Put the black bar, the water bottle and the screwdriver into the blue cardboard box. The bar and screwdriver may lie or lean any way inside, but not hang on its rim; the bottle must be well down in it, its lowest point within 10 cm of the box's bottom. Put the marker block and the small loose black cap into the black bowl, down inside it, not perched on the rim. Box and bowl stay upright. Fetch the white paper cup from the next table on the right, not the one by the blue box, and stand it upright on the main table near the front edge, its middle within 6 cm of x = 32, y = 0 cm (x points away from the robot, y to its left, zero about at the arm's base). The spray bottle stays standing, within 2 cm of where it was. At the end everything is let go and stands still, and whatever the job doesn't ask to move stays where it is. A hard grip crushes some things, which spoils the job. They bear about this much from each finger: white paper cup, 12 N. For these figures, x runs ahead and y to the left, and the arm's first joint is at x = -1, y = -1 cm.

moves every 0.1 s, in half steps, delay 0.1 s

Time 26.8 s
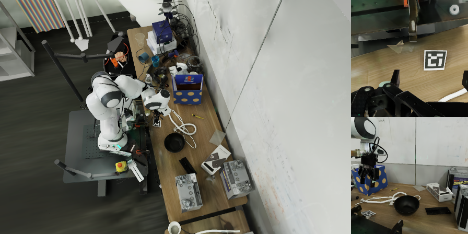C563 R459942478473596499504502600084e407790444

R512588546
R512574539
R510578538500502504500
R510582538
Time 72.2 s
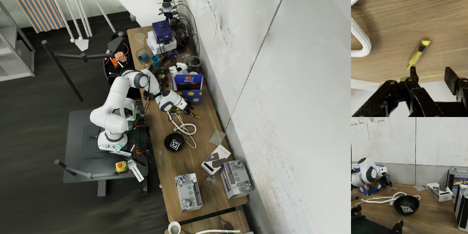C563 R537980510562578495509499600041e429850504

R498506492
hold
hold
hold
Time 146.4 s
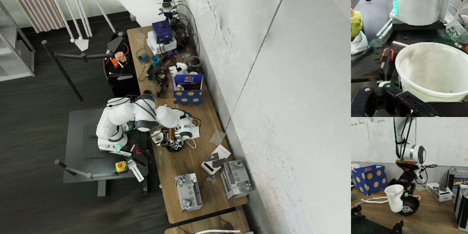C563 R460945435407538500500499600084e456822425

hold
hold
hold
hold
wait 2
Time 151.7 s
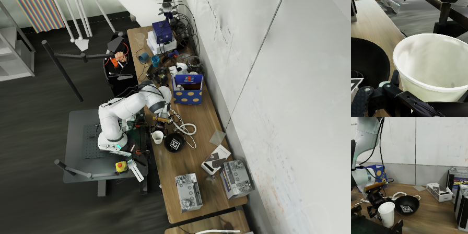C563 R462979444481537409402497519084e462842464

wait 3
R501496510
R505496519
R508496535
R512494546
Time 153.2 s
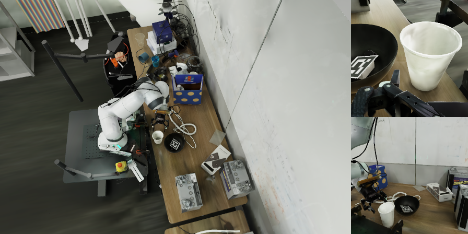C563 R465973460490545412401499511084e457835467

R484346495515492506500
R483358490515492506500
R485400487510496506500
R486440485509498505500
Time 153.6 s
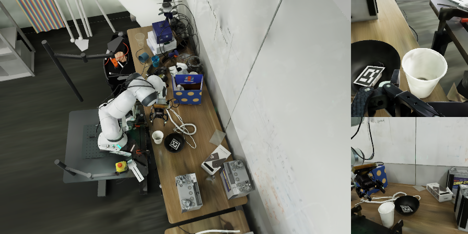C563 R465954462494551414400499506084e448818462

R486472485506500506500
R486488488505502507500
R489494491504504509500
R491492495502504508500
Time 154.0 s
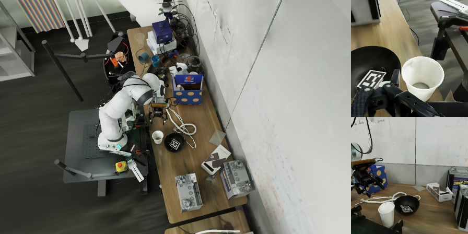C563 R464949461496552415400499504084e443812460

R495490497503502506500
R497490501
R499492502
R499494502
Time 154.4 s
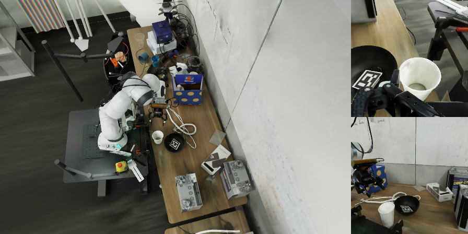C563 R463949460493553415400496506084e443811459

hold
hold
hold
hold
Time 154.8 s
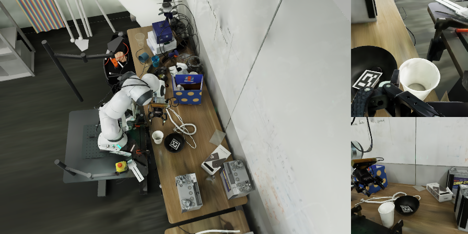C563 R463948460493553416400496505084e442811458

hold
hold
hold
hold
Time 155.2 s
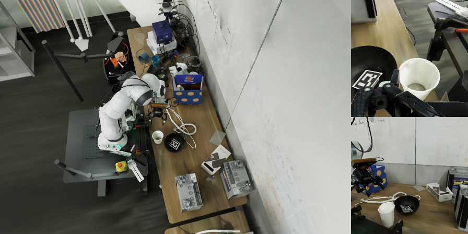C563 R463948460493553416400496505084e442811458

hold
hold
hold
hold
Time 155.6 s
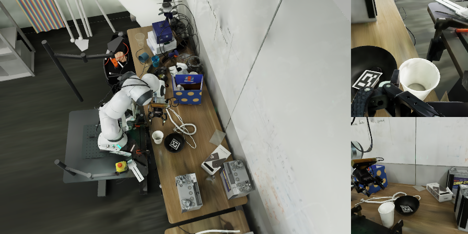C563 R463948460493553416400496505084e442811458

hold
hold
hold
hold
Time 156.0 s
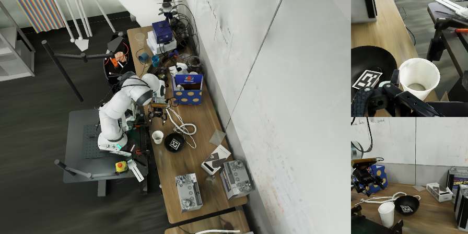C563 R463948460493553416400496505084e442811458

done
